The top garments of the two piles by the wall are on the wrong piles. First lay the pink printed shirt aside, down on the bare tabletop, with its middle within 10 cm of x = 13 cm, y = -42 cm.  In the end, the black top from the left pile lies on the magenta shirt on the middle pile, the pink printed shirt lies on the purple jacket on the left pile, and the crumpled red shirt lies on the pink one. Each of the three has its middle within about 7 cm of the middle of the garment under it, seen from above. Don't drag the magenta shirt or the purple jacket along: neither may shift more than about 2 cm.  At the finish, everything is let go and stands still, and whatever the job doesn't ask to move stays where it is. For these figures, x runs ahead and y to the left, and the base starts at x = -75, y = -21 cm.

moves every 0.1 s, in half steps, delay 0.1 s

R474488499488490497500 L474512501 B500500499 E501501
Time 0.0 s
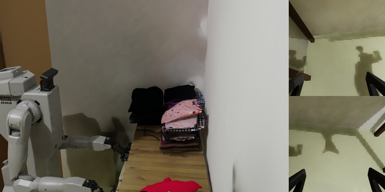C520 R463824623577561485492486401089e312792645 L480819761580560496486513402089e327792773 E500522

R450474499475482497500 L446524504
R419466493465474496500 L404544506
R406468490459472496500 L372566510
R409458492457468495500 L356572509
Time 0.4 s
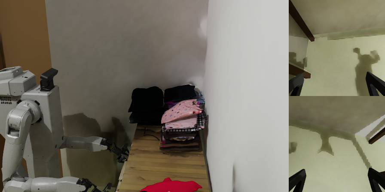C520 R453818623581556485503471404089e301789636 L470823761581559496485513402089e318791774 E500522

R417454499459468494500 L356570509e366472508
R450470501474480497500 L398548507e406478506
R458464502474480497500 L394552507e408472506
R456448507467474495500 L384558506
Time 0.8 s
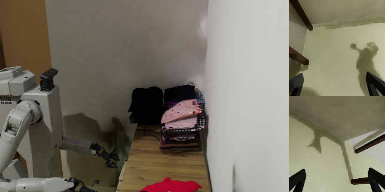C520 R440810621585550487517449416089e284781619 L448834763580560496485513402089e297788776 E500522

R469458507475478497500 L418540505
R468460499472480505495 L406554506
R468442503465476512495 L396560505
R471408507459468512491 L378574505499498510500
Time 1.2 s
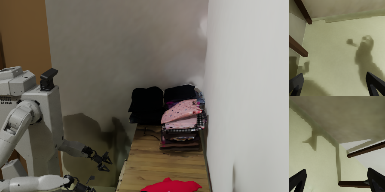C520 R433802623586549491529436429086e280773606 L432842764581558496485513402089e283782776 E500522

R474398505453466515494e527404360 L360594505498498522500
R483386508449464516491e551394354 L367594502497496530500
R489368511447462516494e572378347 L375592501496496535500
R495356511444460518492e593358341 L381594501496494537500
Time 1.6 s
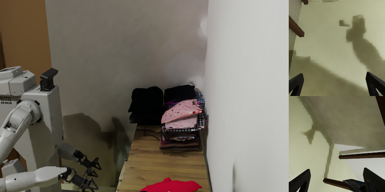C520 R429789624583555494545427449074e283761588 L407858765572570497485511402089e270776776 E500522

R499340510440456519495e613338339 L385594500496494537500
R501328512434454519491e628316341 L391594498496496535500
R499318512430450522494e639298350 L395594495495496533500
R497314510428450522493e636296367 L407582498497496528500
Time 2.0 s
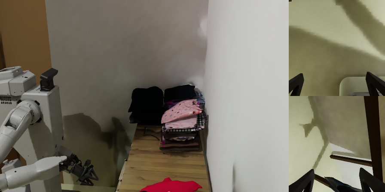C520 R429774625580560496556423471063e293747572 L387877765553585497487505401089e266773774 E500522

R497312506426452522500e632302383 L421568496497496525500
R496330502431458517500e613328409 L445546498496498519500
R494348497439464515500e593356432 L464532498497498512500
R493380493451474511500e567388450 L482516498
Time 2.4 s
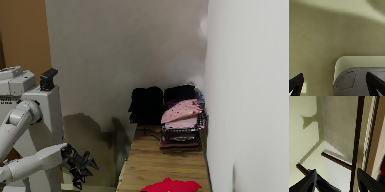C520 R430758628576565497565424498058e306732561 L373889765539592497489501401089e265773772 E500522

R495412490464484506500e545418467 L490506497
R499444490478492500500e526448479 L496502496
R504472496490496497500 L496502498
R502496500 L496500498
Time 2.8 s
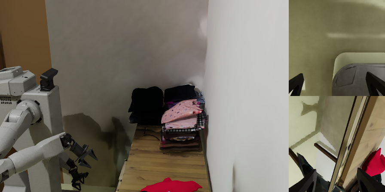C520 R429744627574567491567428517058e313720555 L371890765538593497489501401089e265773772 E500522

hold
hold
hold
R502486500e500484500 L500486500e500486502
R502472500e500470500 L500472500e500472502
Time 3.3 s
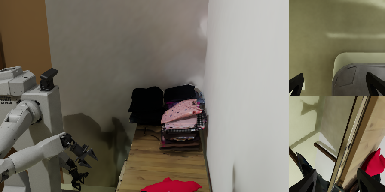C520 R429745627574567491568428518058e313718555 L371890765538593496489500401089e265772772 E500522

R500458498e500458500 L500460502e500460502
R502452498e500452500 L500454502e500454500
R500454500e500452500 L500454500e500454500
R500454500e500452500 L500454500e500454500
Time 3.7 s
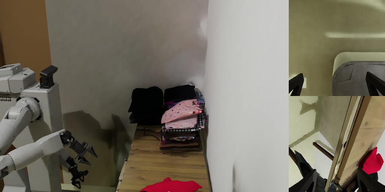C520 R429738627574567491567428518058e313713555 L371884765538593496489500401089e265766772 E500522

R502454498e500452500 L500454502e500454502
R500454498e500452500 L500454502e500454502
R500454500e500452500 L500454500e500454500
R500456500e500452500 L500454500e500454500
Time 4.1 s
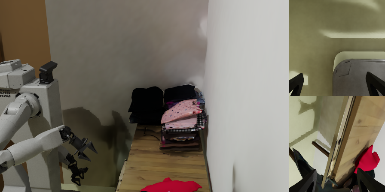C520 R429732627574567491567428518058e313707555 L371878765538593496489500401089e265760772 E500522

R500454500e500452500 L500454502e500454500
R500454500e500452500 L500454502e500454500
R500454500e500452500 L500454500e500454500
R500454500e500452500 L498454500e500452502
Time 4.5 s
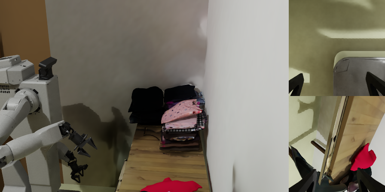C520 R429725627574567491567428518058e313700555 L371871765538593496489500401089e265753772 E500522

R500454498e500452500 L498454502e500452502
R500454498e500452500 L498454502e500454500
R500456500e500454500 L498454502e500454500
R500456500e498454500 L500456500e502452500
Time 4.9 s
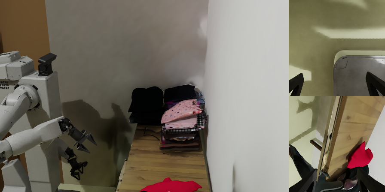C520 R429719627574567492567428518058e313693555 L372864765537593496489500401089e265747772 E500522

R502450500e498450502 L498454500e504448502
R500452498e498450500 L500452502e502448502
R500454500e498452500 L500454502e500452500
R498458502e498454500 L500454502e500454500
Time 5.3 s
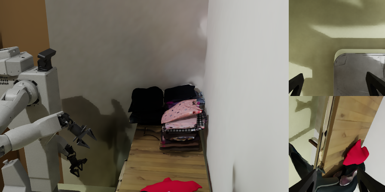C520 R429711627574567491567428518058e313686555 L371857765537593496489500401089e265739772 E500522

R500454500e500454500 L500454500e500454500
R500454500e498454500 L500454502e500454502
R502454500e500454500 L500454502e500454500
R502454500e500454500 L502454502e500454500
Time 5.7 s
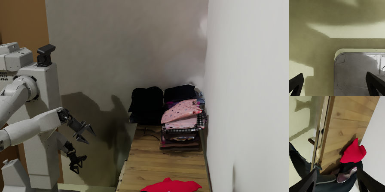C520 R429704627574567492567428518058e313679555 L371850765537593496489500401089e265732772 E500522

R500454500e498454500 L502454500e500454500
R500454500e498454500 L500454502e500454502
R500454500e498454500 L502454502e500454502
R502452498e500452500 L500454502e500454500
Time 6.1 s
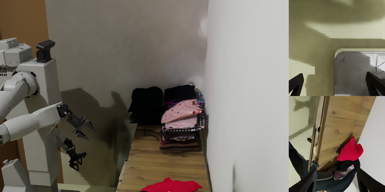C520 R429696627574567492567428518058e313671555 L371842765537593496489500401089e265724772 E500522

R502452498e500452500 L500454500e500454500
R500454500e500454500 L502454500e500454500
R500454500e500454500 L500454502e500454502
R500456500e498454500 L500454502e500454502
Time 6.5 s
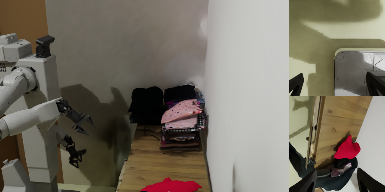C520 R429690627574567492567428518058e313665555 L371836765537593496489500401089e265718772 E500522

R500454500e498452500 L502454502e500454500
R500454500e500452500 L500454500e500454500
R500456498e500454500 L500454500e500454500
R502454498e500454500 L500454502e500454502
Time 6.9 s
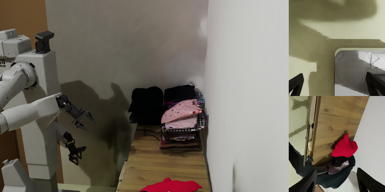C520 R429683627574567492567428518058e313658555 L371829765537593496489500401089e265711772 E500522

R500454500e500452500 L500454502e500454500
R500454500e500452500 L502454502e500454500
R500454500e498452500 L502454500e500454500
R500456500e498452500 L502454500e500454502
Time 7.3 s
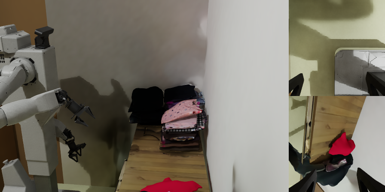C520 R429676627574567492567428518058e313651555 L371822765537593496489500401089e265704772 E500522

R500454500e500452500 L500454502e500454502
R500454498e498452500 L502454504e500454500
R502454498e498454502 L500456502e502452500
R500458500e496454502 L500458500e504452500
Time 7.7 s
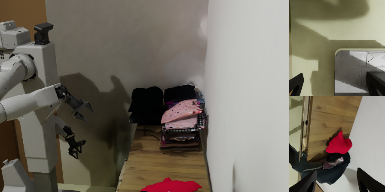C520 R429669627574567492567428518058e314644555 L371814765537593496489500401089e265698772 E500522

R500470500e498468500 L498470500e502466500
R502484498e496484502 L500486500e504482500
R500494498e494492503 L500494502e504486502
Re496492502 L498496502e504488502
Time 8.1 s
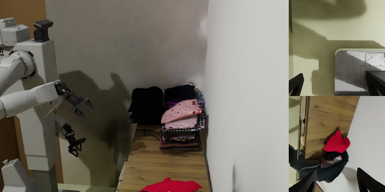C520 R429666627574567491567428518058e314641555 L372811765537593496489500401089e265694772 E500522

Re498490500 L498494502e502488500
R500496500 L500494500
hold
hold
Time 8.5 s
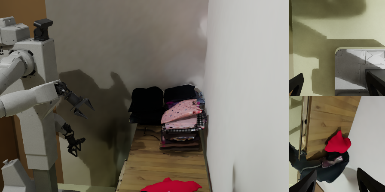C520 R429665627574567492567428518058e313640555 L371811765537593496489500401089e265693772 E499523

hold
hold
R500496500
R500496500
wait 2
R500496500
R500496500 L502496500
R500496500
R500496500
R500496500
R500496500
R500496500
R500496500
R500494500
R500496500
L500496500
R500496500 L500496500
R500496500 L500496500
R500494500 L500496500
R500496500 L500496502
L500496500
R500496500 L500496500 E420624
R500496500 L500496500 E420624
R500496500 L498496500 E457579
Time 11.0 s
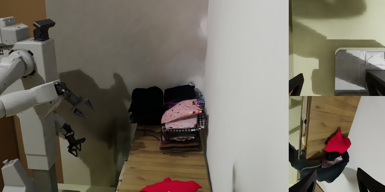C520 R429665627574567492567428518058e313640555 L371811765537593496489500401089e265693772 E491535

R500496500 L500496500 E496517
R500496500 L500496500
R500496500 L498496501
R500496500 L500496500 B505501501
R500496500 L500496500 B509503503
R500496500 L500496500 B514504505
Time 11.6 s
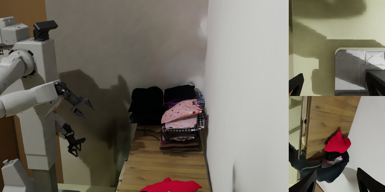C520 R429665627574567492567428518058e314640555 L371811765537593496489500401089e265693772 E484547

R500496500 L500496500 B517505506
R500496500 L500496500 B519505506
R500496500 L500496500 B519505506
R500496500 L500496500 B519506506
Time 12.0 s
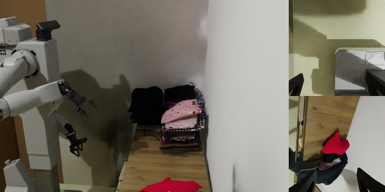C520 R434665629574567493567428519058e319640555 L374811766537593497490500400089e269693772 E484547

R500496500 L499496498 B519506507
R500496500 L500496500 B519506507
R500496500 L498496501 B519506506
R500496500 L500496500 B519506506
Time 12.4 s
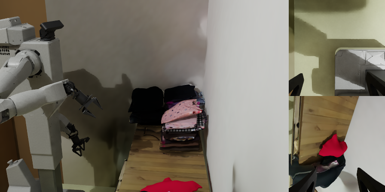C520 R441665632574567494567428520058e327640556 L379811768537593497492500400089e273693772 E484547

R500496500 L500496500 B519506506
R500496500 L500496500 B519506506
R500496500 L500496500 B519506506
R500496500 L500496500 B519505506
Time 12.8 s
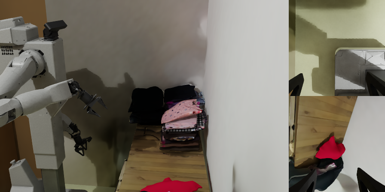C520 R447665634574567495566428521058e334640557 L383811769537593498493500400089e278693772 E484547

R500496500 L500496500 B519505506
R500496500 L500496500 B519505506
R500496500 L500496500 B519506506
R500496500 L500496500 B519506507
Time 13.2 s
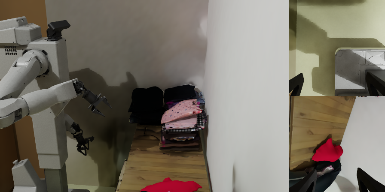C520 R452665636574567495566428522058e341640558 L387811770537593498494500400089e281693772 E484547

R500496500 L500496500 B519506507
R500496500 L500496500 B519506506
R500496500 L500494500 B519506506
R498496501 L500494500 B519506506
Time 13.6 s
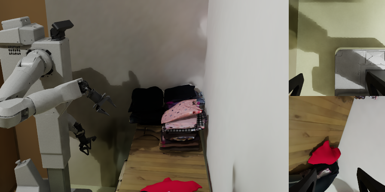C520 R459665639574567497566428523058e349640559 L392811772537593499496500400089e286693772 E484547

R500494500 L500496500 B519506506
L500496500 B519506506
R500496500 L500494500 B519505506
R500496500 L500496500 B519505506
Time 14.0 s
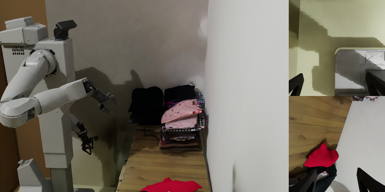C520 R464666641574567497566428524058e355640560 L395811774537593499497500400089e290693773 E484547

R500494500 B519505506
R501494502 L500496500 B519506507
R500496500 L500496500 B519506507
R500496500 L500496500 B519506506
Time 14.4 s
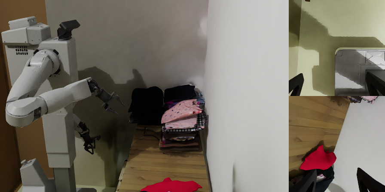C520 R471666644574567499565428525058e362640561 L400811776537593500499500400089e294693773 E484547

L500496500 B519506506
R500496500 L500496500 B519506506
R500494500 L500496500 B519506506
R500496500 L500496500 B519505506
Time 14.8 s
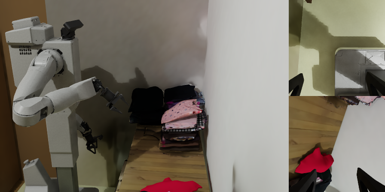C520 R477666647574567500565428525058e369640562 L404811778537593500500500400089e298693773 E484547

L500496500 B519505506
R500496500 L500494500 B519505506
R500496500 L500496500 B519506506
R500496500 B519506507
